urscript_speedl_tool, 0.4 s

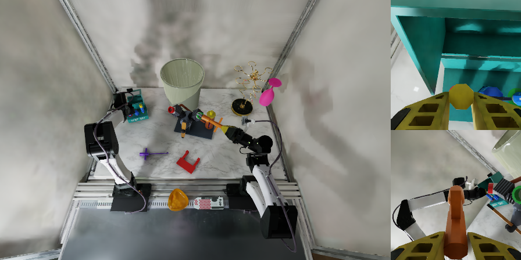R 145 645 397, -87 -14 48, 22 76 62, 18. L -415 842 648, -24 71 66, 94 0 35, 18. Camera 952, 2 86 51, 100 -2 0

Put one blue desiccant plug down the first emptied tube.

speedl(in_tool([0.000, 0.000, 0.000, 0.00, 0.00, 0.00]), a=5) # right
rq_move(255) # right
speedl(in_tool([0.037, -0.006, -0.051, 0.01, -0.05, 0.01]), a=5) # left
rq_move(255) # left
